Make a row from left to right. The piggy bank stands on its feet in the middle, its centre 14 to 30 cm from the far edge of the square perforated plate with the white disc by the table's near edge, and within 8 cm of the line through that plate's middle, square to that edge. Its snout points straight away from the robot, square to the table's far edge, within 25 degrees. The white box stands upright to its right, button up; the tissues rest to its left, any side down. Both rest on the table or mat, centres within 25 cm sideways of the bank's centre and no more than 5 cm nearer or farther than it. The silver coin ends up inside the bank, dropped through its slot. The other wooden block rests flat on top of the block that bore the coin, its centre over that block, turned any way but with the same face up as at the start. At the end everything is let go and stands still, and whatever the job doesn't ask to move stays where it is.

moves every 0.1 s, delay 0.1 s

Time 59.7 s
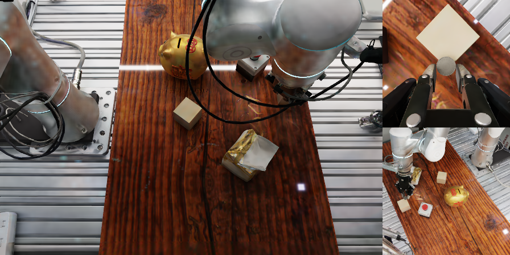C569 R567670337524594524430499571024e466504309

R502493500
hold
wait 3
R495492503
R490485505
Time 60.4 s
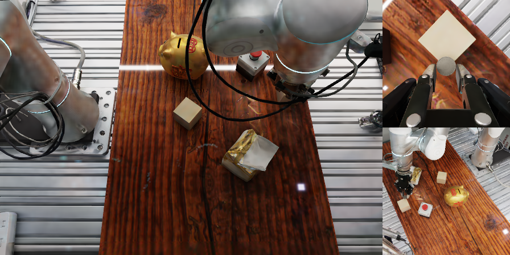C569 R567667337524594524430500571024e463502311

R478480511492506509490
R468480514484513518490
R463472522480513521490
R461467521481516523490
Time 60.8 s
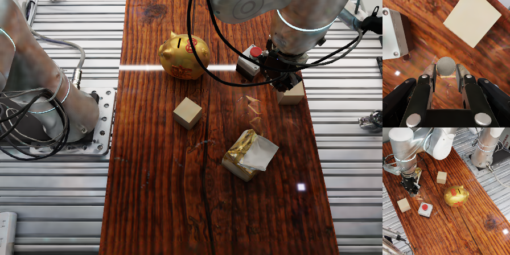C569 R551661342502600505444497583024e457498320

R461464525483516525490
R465464531486516526490
R466468535489517527490
R467472535491518528490
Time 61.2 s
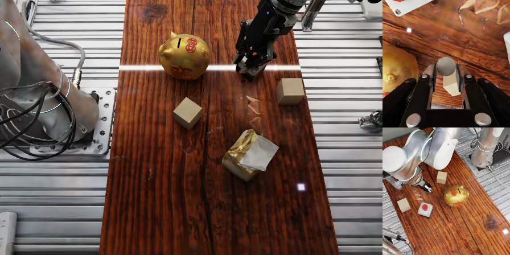C569 R529650349465593487465499594024e460500329

R469479532493518529490
R471486530495518529490
R467497528498518528490
R463505526499518528490
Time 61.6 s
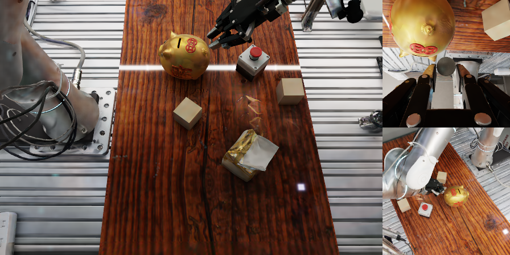C569 R510641362426567494491500600024e478514336

R465512519500515525490
R469518515501513522490
R479515510501509515490
R486512505501506510490
